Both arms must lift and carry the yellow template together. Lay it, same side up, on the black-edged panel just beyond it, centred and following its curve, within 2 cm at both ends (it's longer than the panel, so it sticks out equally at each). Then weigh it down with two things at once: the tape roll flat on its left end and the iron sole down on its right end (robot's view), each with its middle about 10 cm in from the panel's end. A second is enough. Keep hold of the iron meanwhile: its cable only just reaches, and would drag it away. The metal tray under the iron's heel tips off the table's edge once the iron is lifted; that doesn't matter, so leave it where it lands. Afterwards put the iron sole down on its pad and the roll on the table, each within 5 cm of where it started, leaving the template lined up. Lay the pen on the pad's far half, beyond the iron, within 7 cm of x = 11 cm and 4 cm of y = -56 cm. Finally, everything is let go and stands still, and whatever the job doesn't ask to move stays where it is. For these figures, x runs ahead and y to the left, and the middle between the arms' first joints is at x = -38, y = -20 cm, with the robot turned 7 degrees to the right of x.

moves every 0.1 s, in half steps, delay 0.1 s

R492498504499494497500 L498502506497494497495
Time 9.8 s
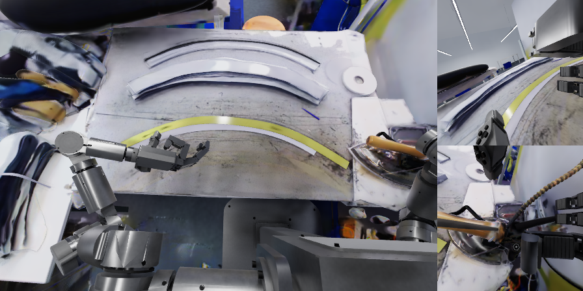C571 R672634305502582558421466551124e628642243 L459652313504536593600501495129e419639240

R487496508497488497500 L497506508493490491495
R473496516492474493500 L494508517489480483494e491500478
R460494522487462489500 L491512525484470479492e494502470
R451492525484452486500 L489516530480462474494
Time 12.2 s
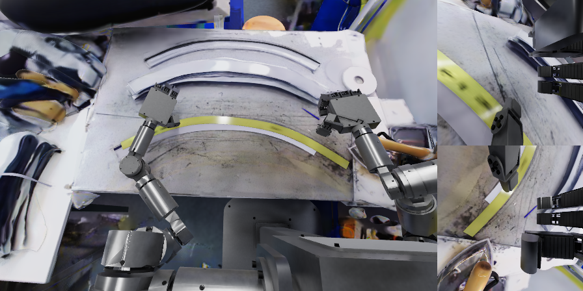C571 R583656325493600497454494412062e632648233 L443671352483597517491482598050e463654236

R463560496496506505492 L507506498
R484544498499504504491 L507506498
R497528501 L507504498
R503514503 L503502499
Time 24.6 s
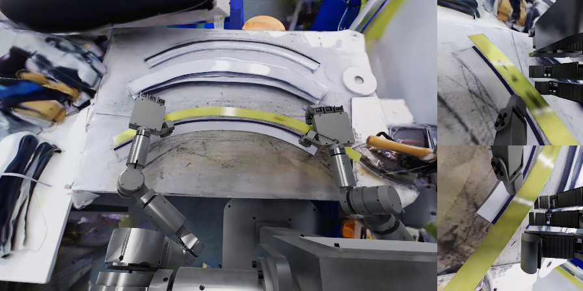C571 R577664325491598516452510413029e625647214 L433665335475597494465497594026e471655228

R470502508494494506500 L467480478494494506500
R457500513497492503500e499498538 L456490470496492505500
R450502514497490501500e501498545 L449498463499490502500
R453504513499490502500 L451506464500490500500e467504461
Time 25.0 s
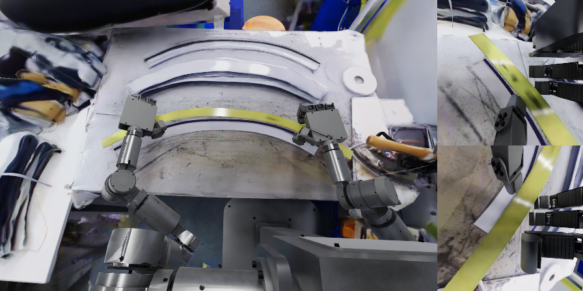C571 R568664327487598513457506410029e624646219 L424662330473596490459498591026e468656228

R458508511499492502500 L460510469500492500500e462504457
R470514508500494500500 L470516477
R479516505500494500500e508500526 L478518484500496500500
R486516504e512502526 L488516492
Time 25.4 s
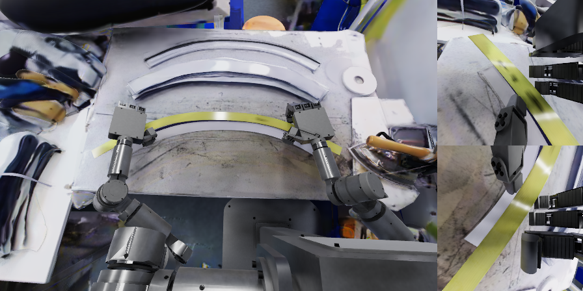C571 R562667329487598512461506408029e623645223 L418664325473596489456498590026e463656222

R493514502 L495514496e483498475
R497508501 L497510497e477498475
L499506497
hold
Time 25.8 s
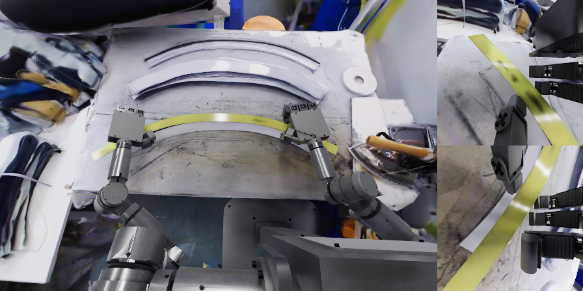C571 R561669329486598512462506408029e624645226 L416667324473596489455498589026e461656218

hold
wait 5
R500504500 L498504499
R498506499 L499508497
R497510501 L499518496502498501500
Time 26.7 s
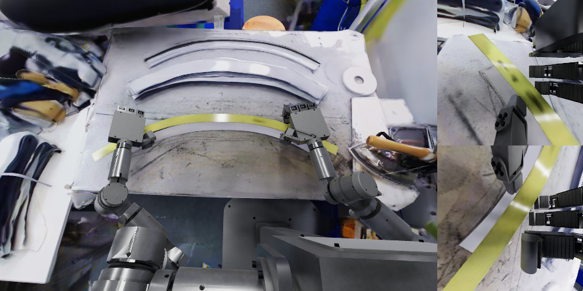C571 R561670329486598511462505407029e624645226 L416668324473596489455498589026e461656217

R497516501503498499500 L498526495
R499520502 L498528495503498497500e493496472
R499522502 L499528496e491496471
R500520500 L499526496
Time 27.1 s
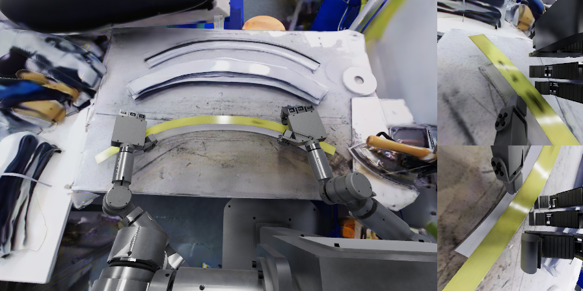C571 R560674329486598512463506407029e625646227 L416674322474596490454496589026e461656213

R500518500 L501522498
R500516500e509502512 L500518500
R500514500e509502510 L502514501
R502508501 L502508501
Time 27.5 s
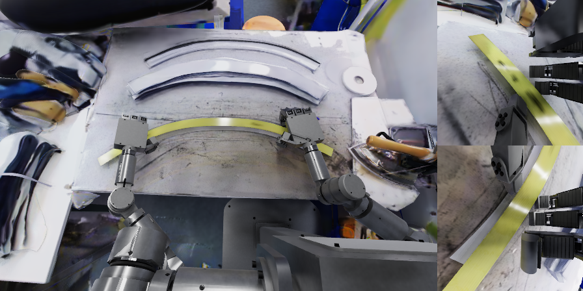C571 R560677329486598512463507407029e626646228 L416677322474596490454497589026e461655211

R500506500 L500506500
R500502500503500499512 L500502500500500500512
R500500500503500499512 L500500500500500500512
R500498500500500500514 L500498500500500500513
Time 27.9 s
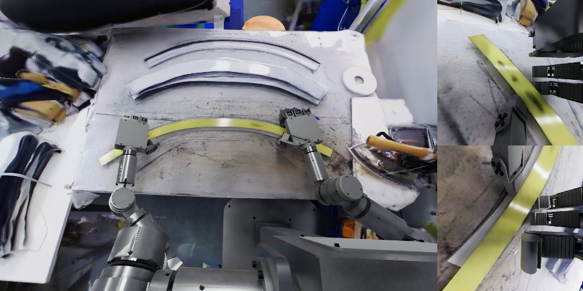C571 R560678329487598513463508407033e627646229 L416678322474596490454496589033e461655211

R500496500500500500511 L500496500500500500510
R500496500500500500515 L500496500500500500514
R500494500500500500511 L500494500500500500511
R500486500500500500509 L500486500500500500509
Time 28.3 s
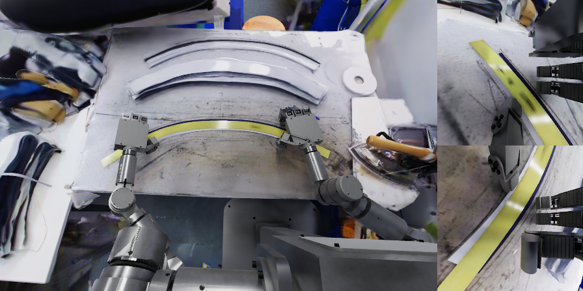C571 R560678329487598513463508407051e627646229 L416677322475596490454497589049e461655211

R500480500500500500505 L500482500500500500505
R500472500 L498472499
R500464500 L498462499
R497460501 L498460499
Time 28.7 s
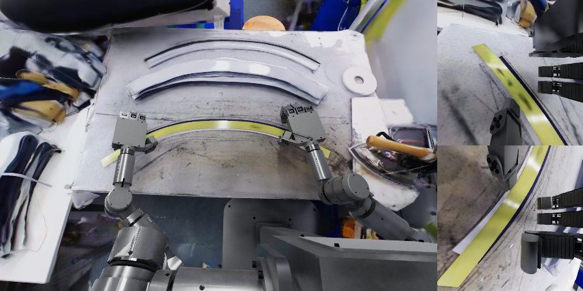C571 R561673330488598514463508407054e626646228 L416673322475596490454497589053e461655212

R498462499 L500462500
R500472500 L499472502
R500482500 L497482501e479498495
R500492500 L498490499e481498489
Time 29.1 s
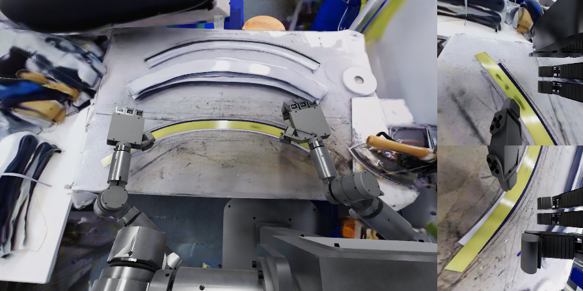C571 R560666330488598514464508407055e625646228 L416666323475596491454497589053e458656214

hold
hold
hold
R512498508 L514498496500504500500
R526498516496502499500 L525498494501508498500
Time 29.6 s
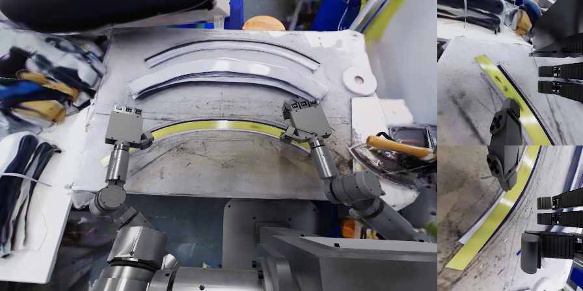C571 R560665330487598513464508407055e625646228 L416665322474596491455496589053e456655213

R549496530492506497500 L549496488501516496500
R568492543492508497500 L570492482501522496500
R589490555491508497500 L591490475499528496507
R601492563487510495500e550502564 L605488473499532496507e486488455
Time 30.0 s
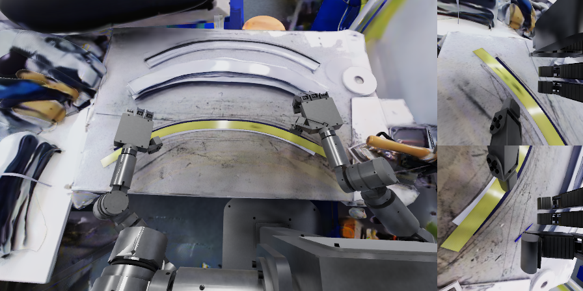C571 R573665337490599508460504409055e628646232 L428664319475597494466497594055e456654207

R604488566489512496500e556498575 L614488470500536494506e486486457
R605490564489510494500 L611488469500536494500
R608490566488512492500 L614488470500536494506
R606492565489512490500 L612488471500534494505
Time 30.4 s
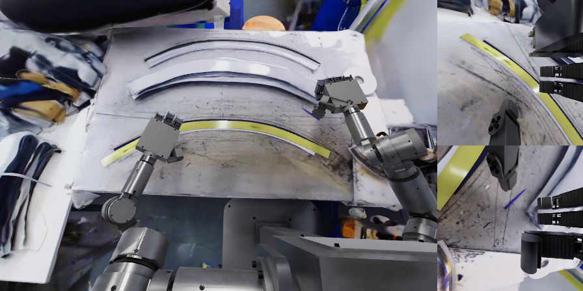C571 R599663353497600499451497413055e639644247 L455661313479598501495498600063e454652199

R608494566489514483505 L612488470500534494506
R609498564490518480505 L612488471502536494500
R609498564492518474507 L596488474502532494505
R608500561491518471505 L579490479500524494500e516504510
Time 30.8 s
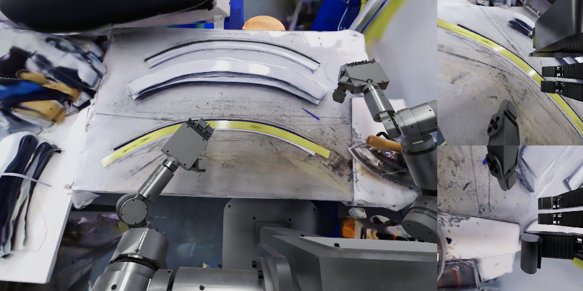C571 R622663367511599491441499419061e645637260 L478659306485599506520497598068e454651198

R601504557491518471507 L553494487499516497500e519506511
R600506554491518471505 L537494492501512498500
R576512542495514477500 L518496498
R556518533497510484500 L504500499
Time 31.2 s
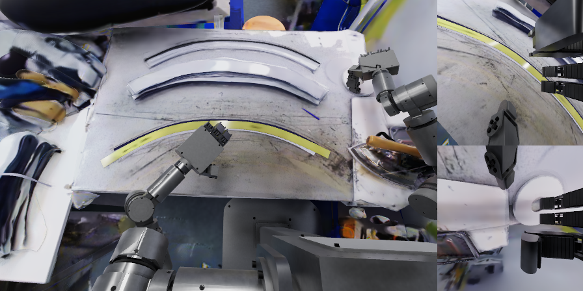C571 R643665378529594482431508428066e647627271 L487657304487599508530496595069e455652199

R530522517497506490500
R513522507
R503514503
R501504503
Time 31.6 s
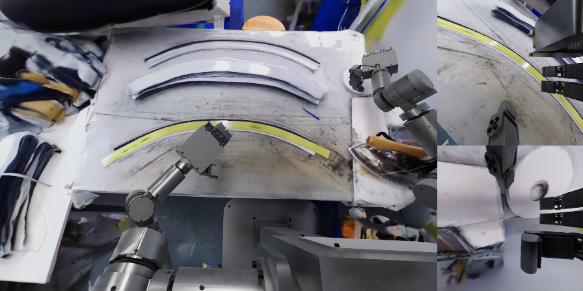C571 R647670380533592480430510429066e647623274 L487657304487599508529496595069e455652199

hold
hold
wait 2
R498502499
R495504496501502498500
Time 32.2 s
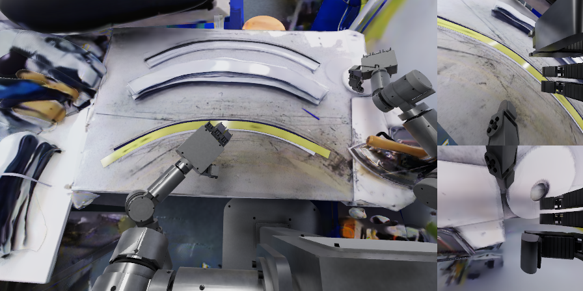C571 R647670380533592480430510429066e646623275 L487657304487599508529496595069e455652199

R491508495503502497500
R489510496503502497500
R489512496501504496500
R489514494
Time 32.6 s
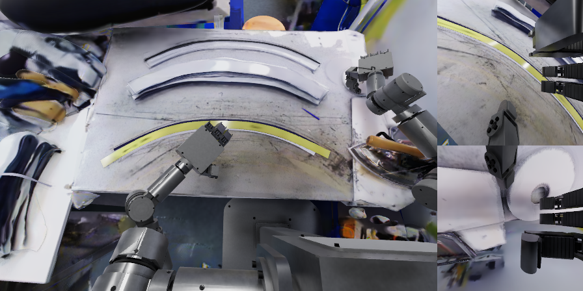C571 R645673379534592481429512431066e644621275 L487657304487599508529496595069e455652199

R492516497501502498500
R498520499
R500512500
R500510500
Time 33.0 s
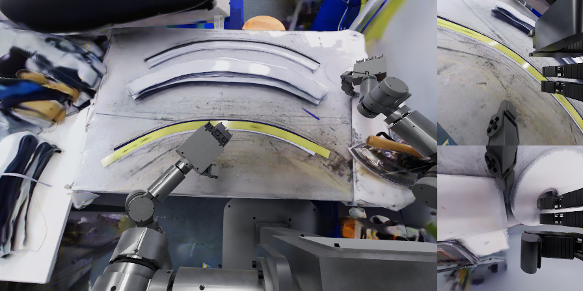C571 R644676378535592481428513432066e642619276 L487657304487599508529496595069e455652199

R500508500501500498494
R500504500501500498494
R500502500500500500489
R500502500500500500492
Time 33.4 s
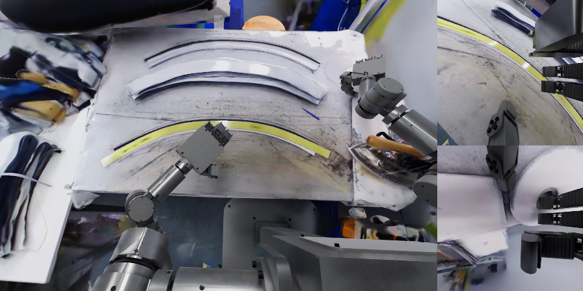C571 R644676379536592482428514432053e641617277 L487657304487599508529496595069e455652199

R500502500500500500491
R500502500500500500490
hold
hold
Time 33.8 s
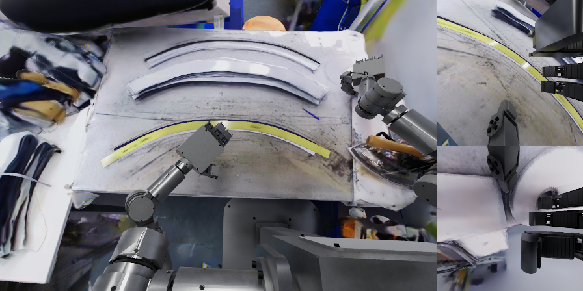C571 R644676379536592482428514432043e641617277 L487657304487599508529496595070e455652199

R500496500
R500492500
R498482499
R500472500
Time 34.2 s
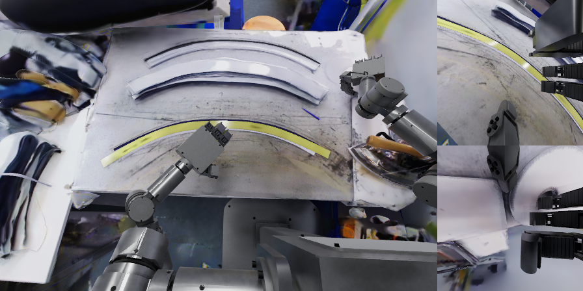C571 R643675379535592481428513432043e642618276 L487657304487599508529496595070e455652199

R500472500
R500472500
R500478500
R500486500
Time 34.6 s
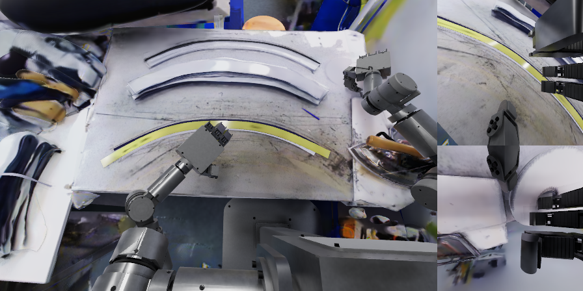C571 R643669379535592482428514432043e642621275 L487657304487599508529496595070e455652199

R500494500
hold
hold
hold
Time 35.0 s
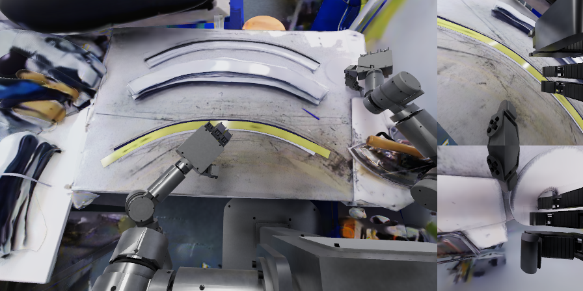C571 R643668379535592482428513432043e643623273 L487657304487599508529496595070e455652199

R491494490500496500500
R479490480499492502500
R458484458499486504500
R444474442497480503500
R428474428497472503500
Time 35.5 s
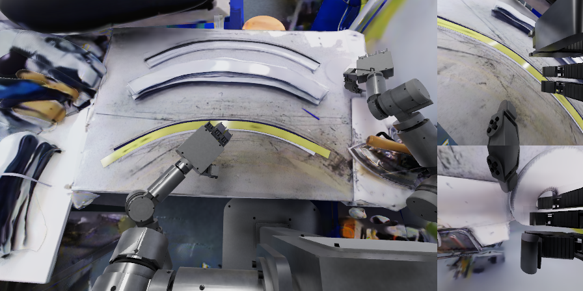C571 R637664373536592484434513426040e644630268 L487657304487599508529496595070e455652199

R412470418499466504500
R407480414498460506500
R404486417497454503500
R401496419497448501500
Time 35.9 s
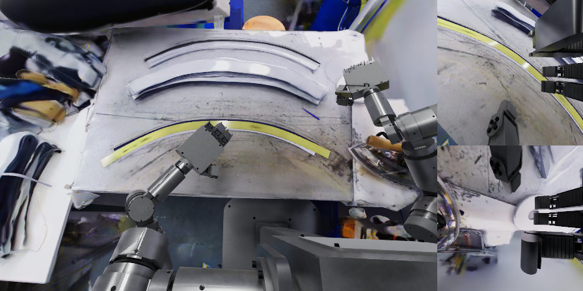C571 R615657354538592494461511409038e647642256 L487657304487599508529496595070e455652199

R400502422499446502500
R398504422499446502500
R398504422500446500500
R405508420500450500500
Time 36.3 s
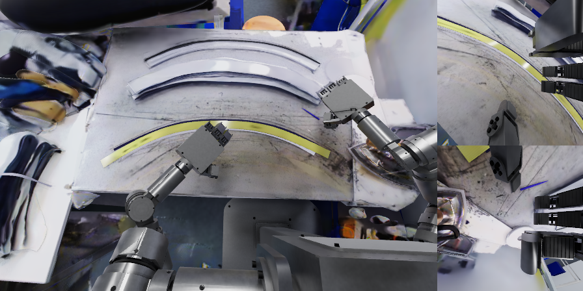C571 R596657339537592508496510401038e653646252 L487657304487599508529496595070e455652199

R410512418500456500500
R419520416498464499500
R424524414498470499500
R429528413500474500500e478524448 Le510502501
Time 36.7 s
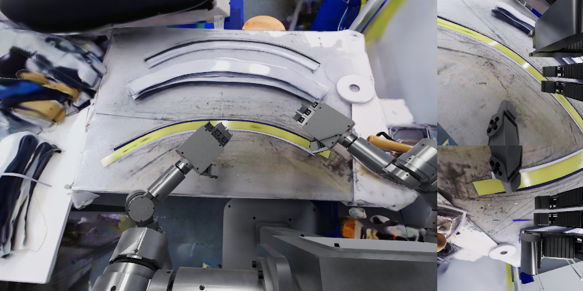C571 R575661319533592519529509405039e656648248 L487657304487599508529496595070e455652199

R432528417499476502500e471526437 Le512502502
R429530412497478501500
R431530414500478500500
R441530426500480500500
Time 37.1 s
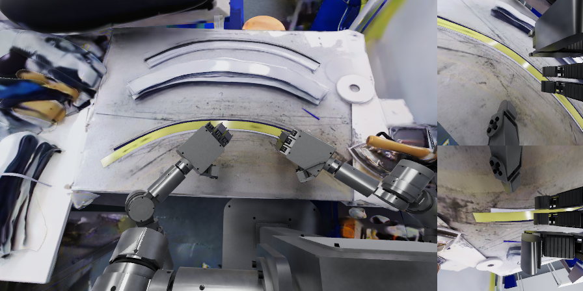C571 R561667300529592525545510411039e652652238 L487657304487599508530496595070e456652199

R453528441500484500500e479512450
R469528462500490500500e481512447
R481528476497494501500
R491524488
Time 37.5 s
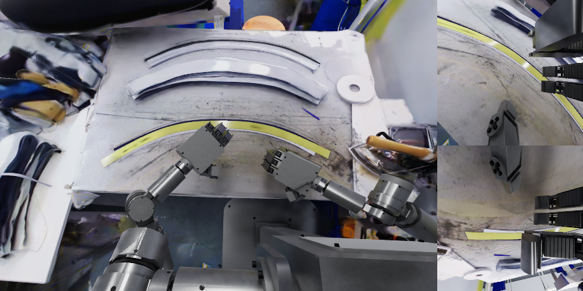C571 R553673291526593527553510416039e649654230 L487657304487599508530496595070e456652199

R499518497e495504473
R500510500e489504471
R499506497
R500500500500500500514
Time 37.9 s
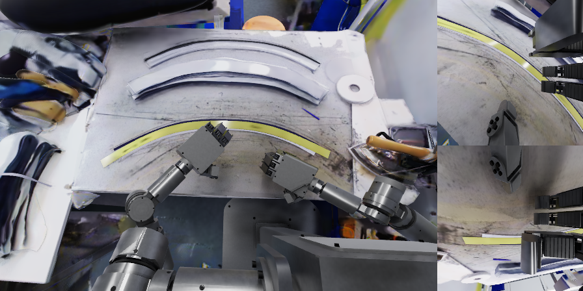C571 R553676290527592527553509416039e649654226 L487657304487599508530496595070e456652199

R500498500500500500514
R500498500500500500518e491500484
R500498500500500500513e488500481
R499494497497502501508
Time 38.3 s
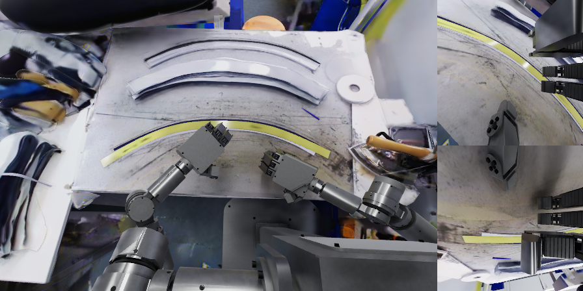C571 R553675290527592528554509416061e648654225 L487657304487599508530496595070e456652199

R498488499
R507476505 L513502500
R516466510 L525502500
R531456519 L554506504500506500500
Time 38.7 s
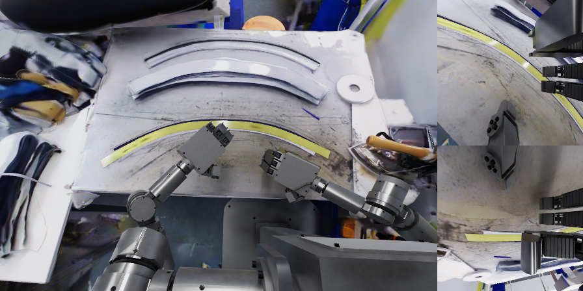C571 R554672291527593526553509415064e646654225 L489658304487599508530496595070e458652200

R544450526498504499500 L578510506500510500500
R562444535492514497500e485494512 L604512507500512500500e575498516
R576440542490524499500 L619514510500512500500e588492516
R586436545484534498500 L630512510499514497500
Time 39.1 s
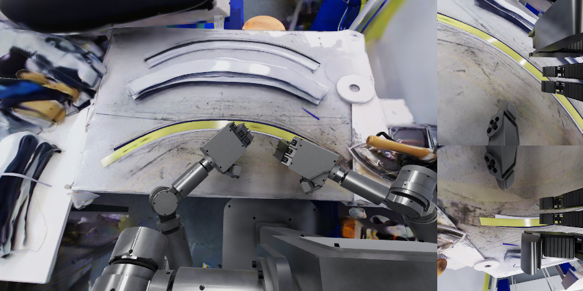C571 R566661297530593521547505412065e645653229 L507660305487599509537496593070e469652202

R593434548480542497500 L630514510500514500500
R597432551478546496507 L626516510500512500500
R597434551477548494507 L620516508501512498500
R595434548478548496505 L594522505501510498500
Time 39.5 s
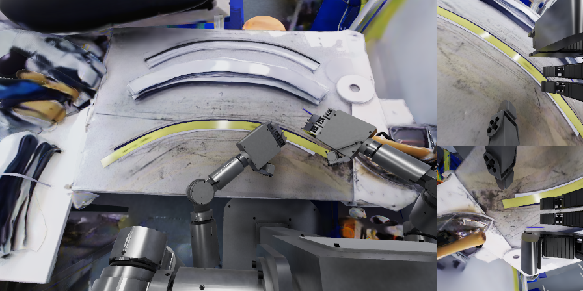C571 R586647308536593497517490402069e633646237 L534664307488599510546496589070e484649205

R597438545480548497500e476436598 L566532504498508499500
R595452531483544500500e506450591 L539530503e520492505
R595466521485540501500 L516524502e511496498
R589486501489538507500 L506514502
